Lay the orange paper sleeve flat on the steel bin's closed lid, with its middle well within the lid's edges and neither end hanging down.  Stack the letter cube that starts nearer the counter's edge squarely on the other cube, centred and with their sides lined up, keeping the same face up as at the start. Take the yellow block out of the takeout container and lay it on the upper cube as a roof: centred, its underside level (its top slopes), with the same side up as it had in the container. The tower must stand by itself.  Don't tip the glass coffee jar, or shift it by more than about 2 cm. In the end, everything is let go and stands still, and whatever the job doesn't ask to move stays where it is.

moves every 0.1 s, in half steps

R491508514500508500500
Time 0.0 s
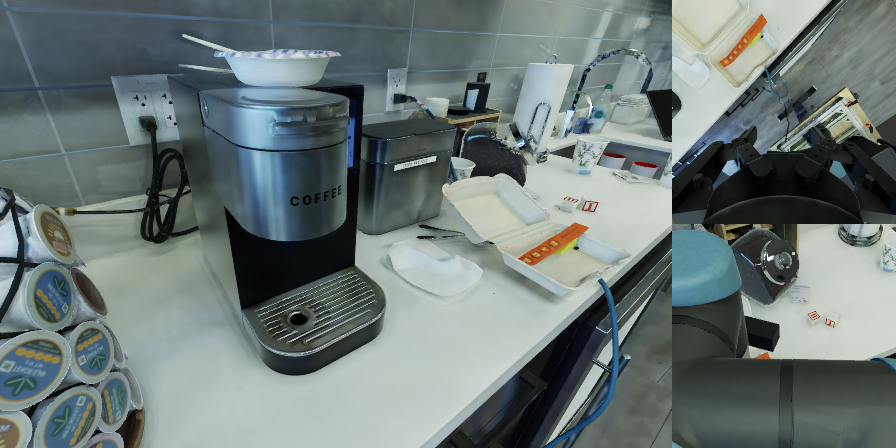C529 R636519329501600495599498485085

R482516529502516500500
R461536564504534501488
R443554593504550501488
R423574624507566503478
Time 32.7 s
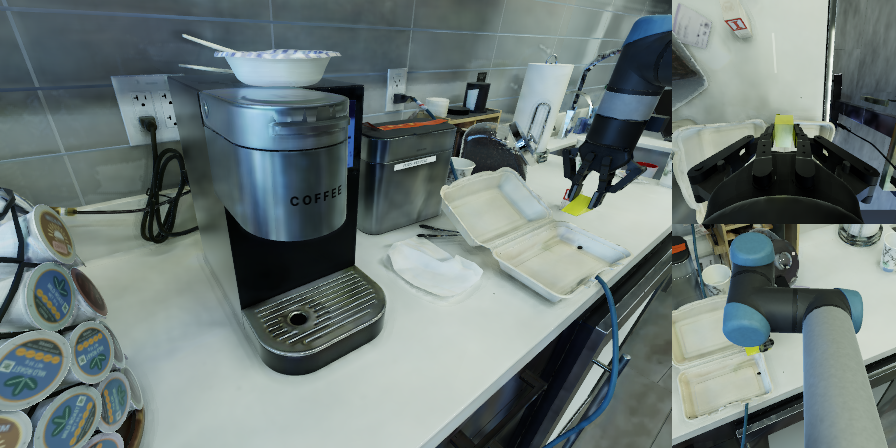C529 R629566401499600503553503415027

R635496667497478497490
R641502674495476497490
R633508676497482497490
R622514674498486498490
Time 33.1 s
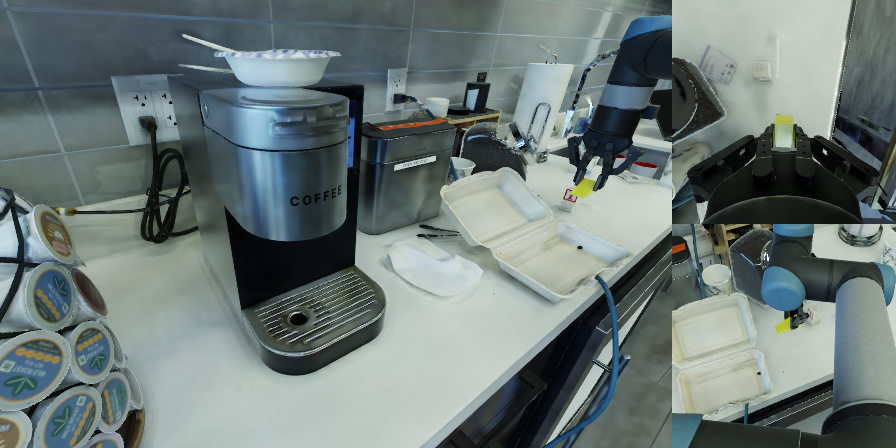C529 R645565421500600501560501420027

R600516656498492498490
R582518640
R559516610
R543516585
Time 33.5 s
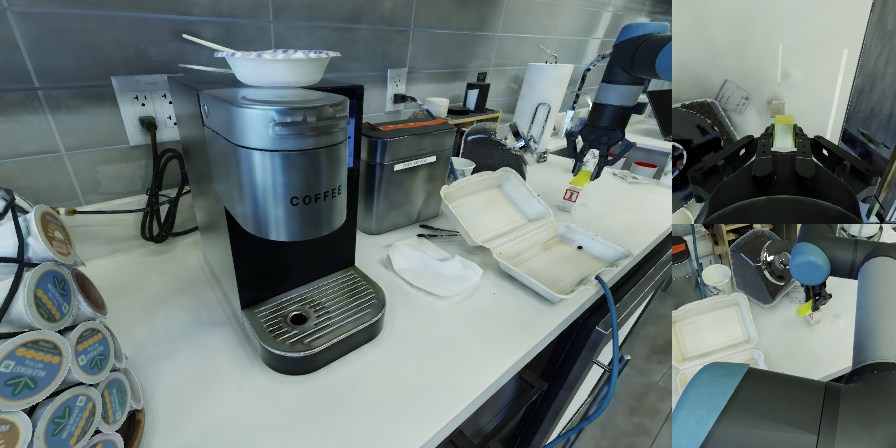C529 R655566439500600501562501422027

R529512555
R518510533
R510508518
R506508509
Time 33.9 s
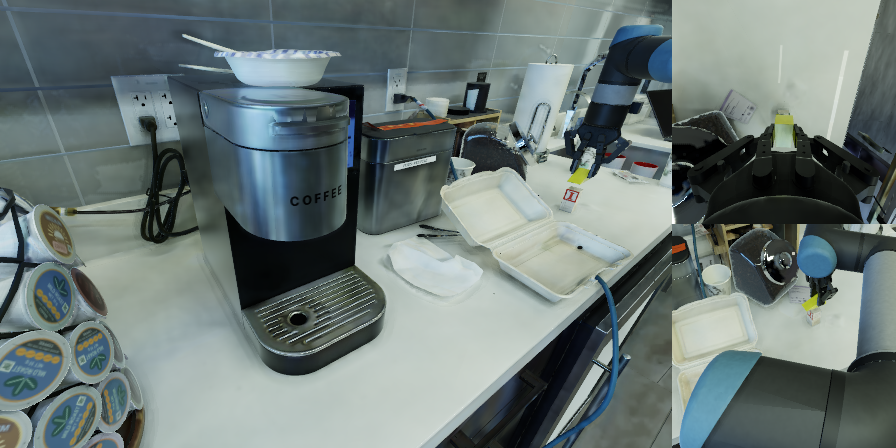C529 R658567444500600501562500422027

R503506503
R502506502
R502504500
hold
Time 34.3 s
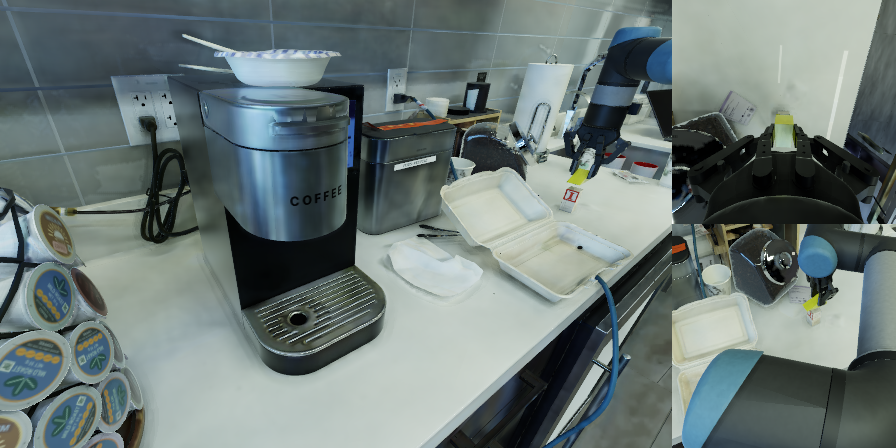C529 R658568444500600500562500422027

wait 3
R498510498
R498522498
R498526498
R498530498
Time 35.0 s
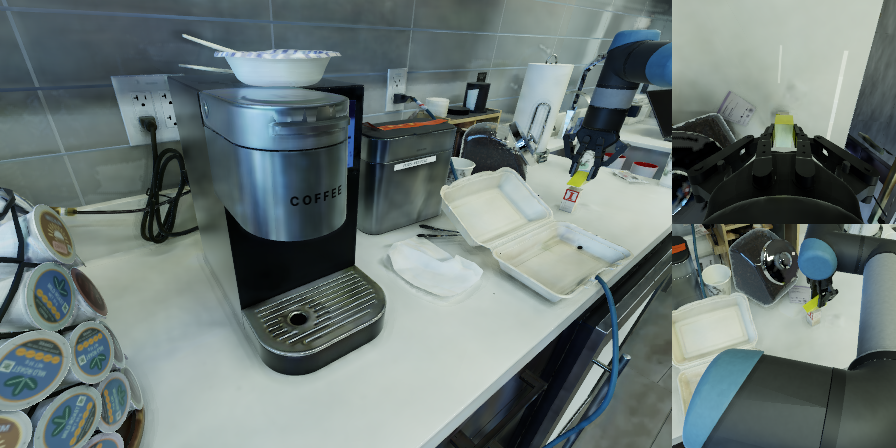C529 R658569444501600501562500422027

R498528498
R498528498
R498520498
R498514498
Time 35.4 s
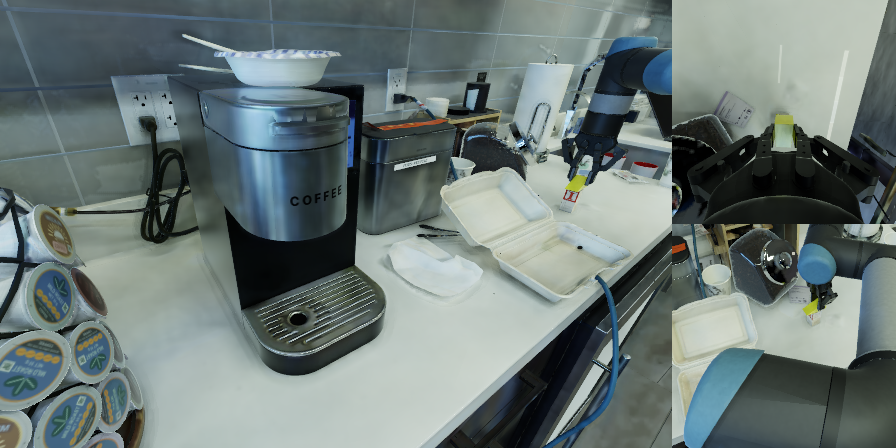C529 R658572444501600501562500422027

R498510498
R498506498
R498506498
R498504498
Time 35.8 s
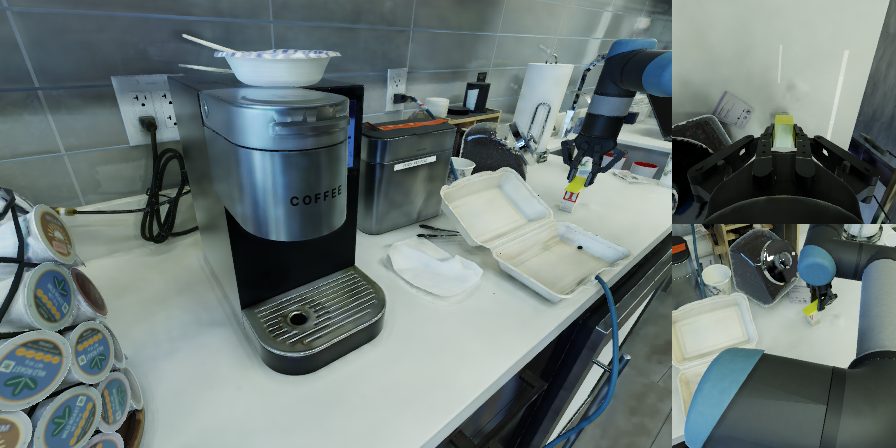C529 R658573444501600501562500422027

R498502498
hold
R498500500500498500519
R498500500500498500519
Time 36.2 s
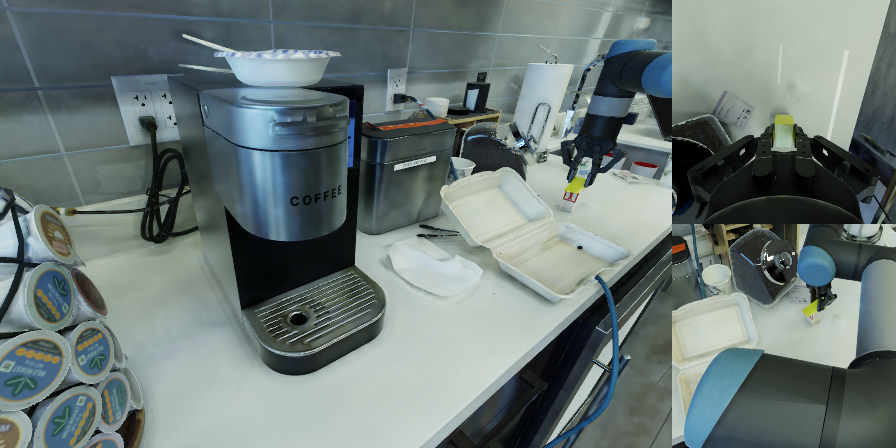C529 R658573444501600501562500422027

R498500500500498500519
R498500500500500500519
R500500500500500500517
hold
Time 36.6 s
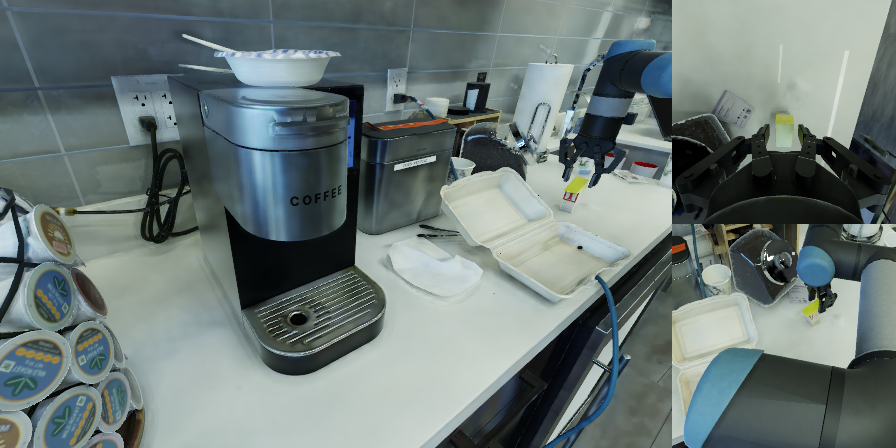C529 R658573444501600501563500422046

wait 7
R500478500
R500458500
R503428493
R505400487
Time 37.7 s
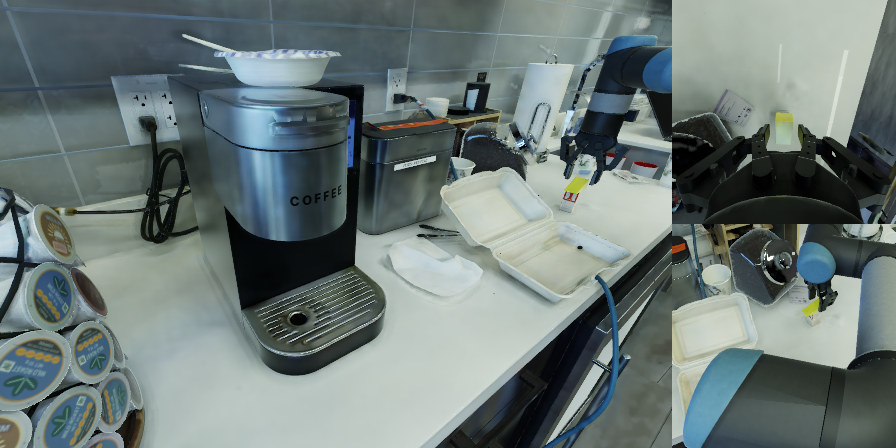C529 R658570443501600500563500422046

R518392459502500500521
R528390432502500500521
R535402417502500500534
R537414408502500500534
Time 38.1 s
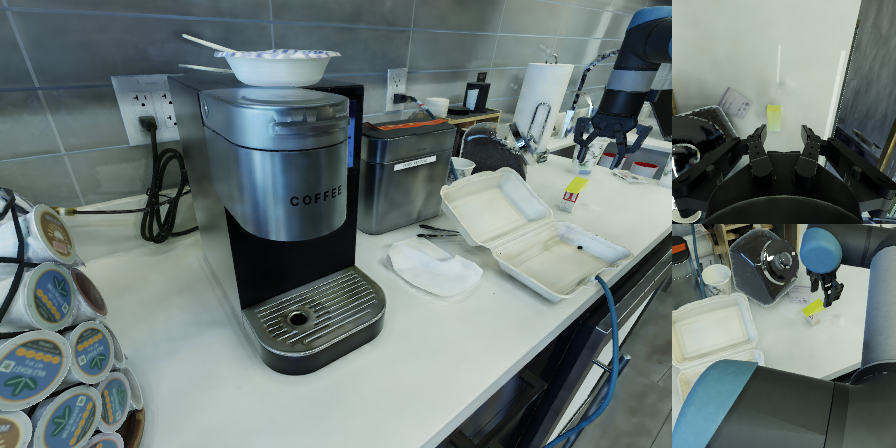C529 R661558437501600500562500422061

R531434419502500500530
R526448433502498500518
R516464453500498500510
R510476471500498500505
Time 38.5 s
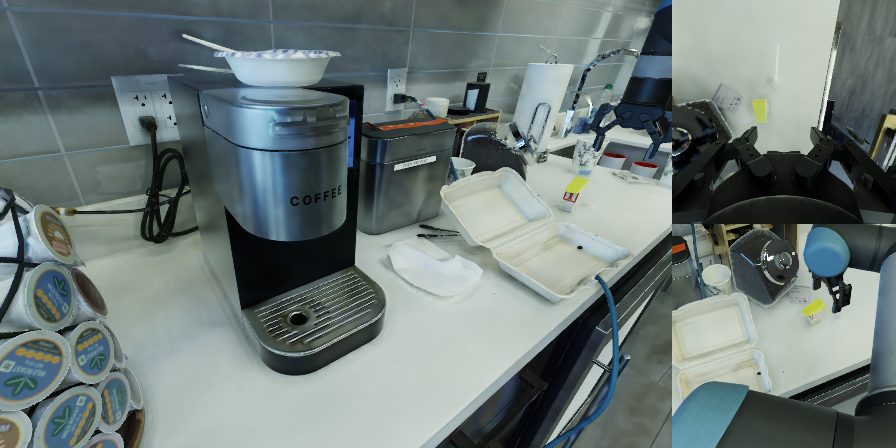C529 R664552429501600500563500422084

R507484484
R504490491
R501492496
R501492496
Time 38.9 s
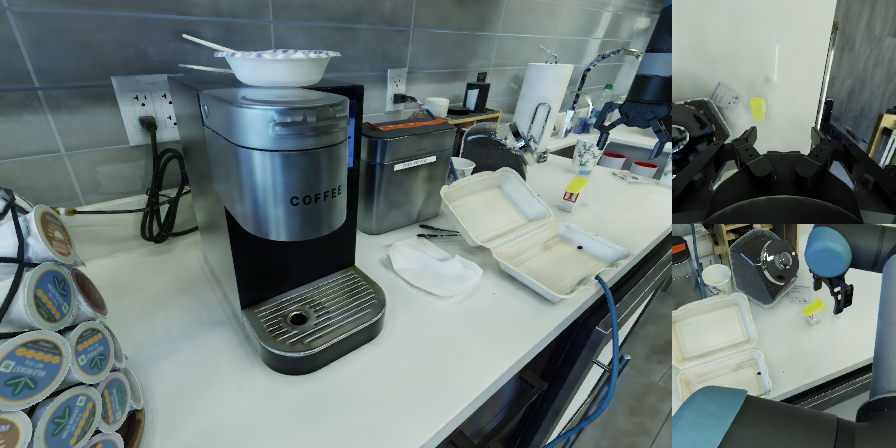C529 R664551427501600500563500422085

R500494498
R500496498
hold
hold
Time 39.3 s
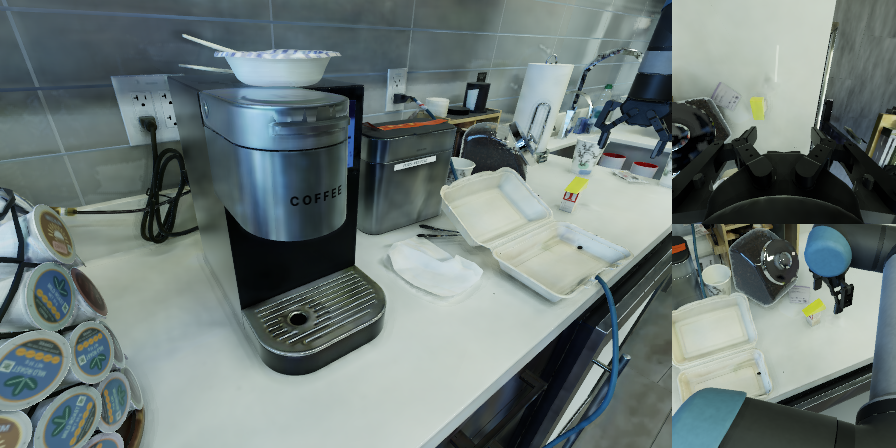C529 R664551427501600500563500422085

hold
hold
hold
hold
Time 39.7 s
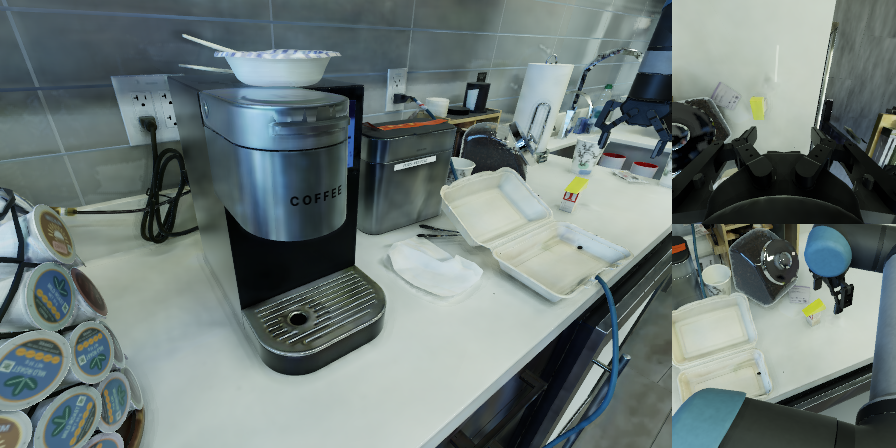C529 R664551427501600500563500422085

hold
hold
hold
hold
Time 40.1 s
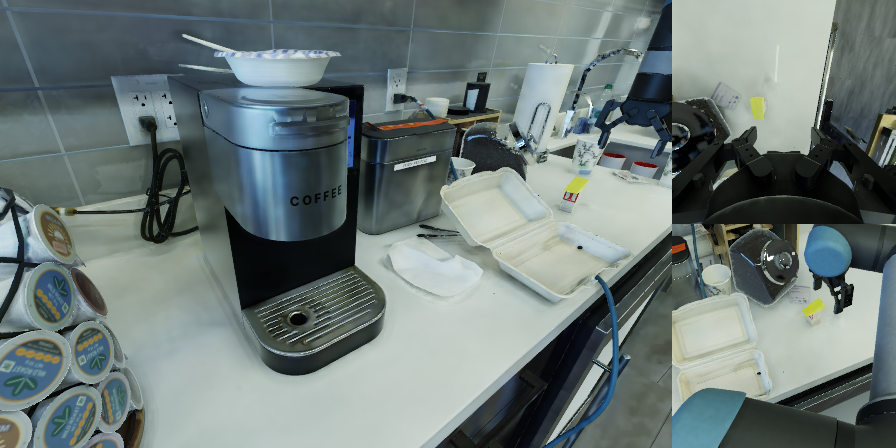C529 R664551427501600500563500422085

hold
hold
hold
hold
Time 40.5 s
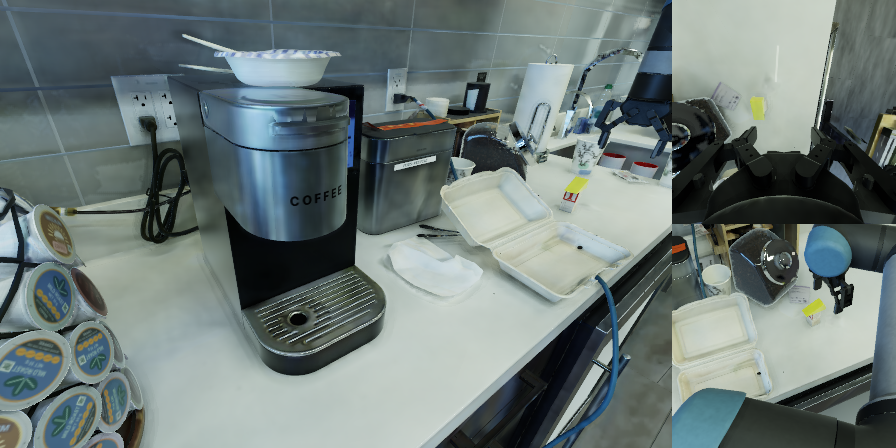C529 R664550427501600501563500422085

done
